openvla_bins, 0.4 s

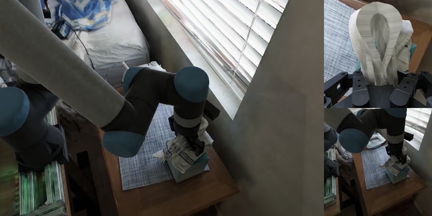R 72 112 694, 2 59 81, 63 62 -47, 34. Camera 788, 0 -61 -79

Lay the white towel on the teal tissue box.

128 126 128 128 128 128 214
